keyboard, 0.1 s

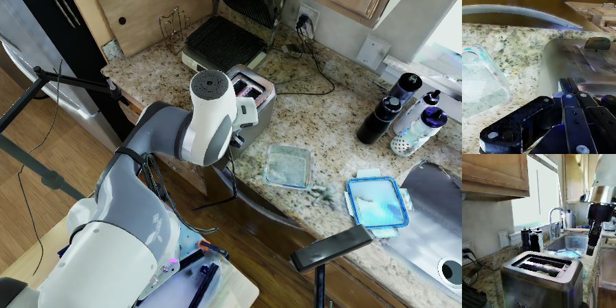R -21 755 420, 6 98 19, -80 -7 59, 0. Camera 984, -1 90 45, 100 1 0

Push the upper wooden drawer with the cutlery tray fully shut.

> d11 f2 s1 q1
